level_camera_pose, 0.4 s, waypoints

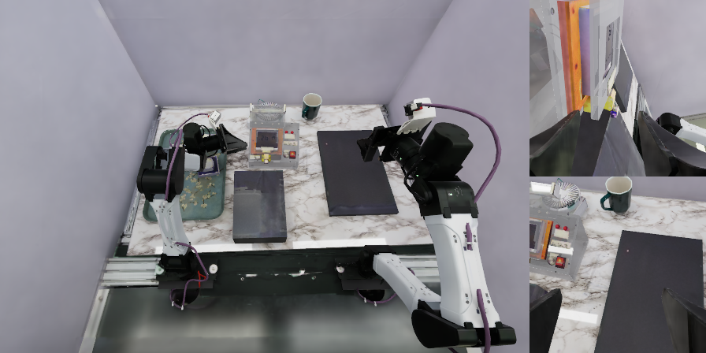R 309 498 403, -21 26 94, 98 2 21, 88. L -81 715 545, 93 4 36, 18 -92 -36, 51. Camera 851, 0 87 49, 100 0 0
R577625351479526594598502521088 L480679386593504536518408464051

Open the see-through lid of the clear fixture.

R573626352469529591595520525076 L482679387593504537518408465050
